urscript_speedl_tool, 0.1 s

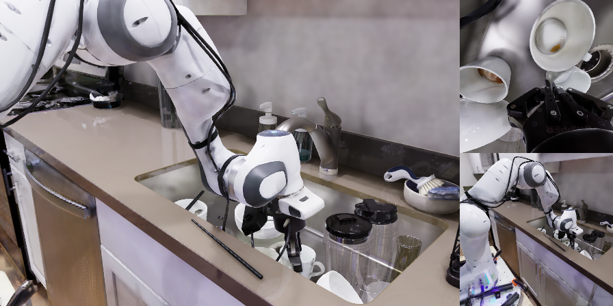R 163 570 789, 20 98 1, 12 -3 99, 6. Camera 436, 0 34 94, 100 0 0

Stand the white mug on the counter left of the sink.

speedl(in_tool([0.000, 0.000, 0.000, 0.00, -0.02, 0.00]), a=5)
rq_move(255)
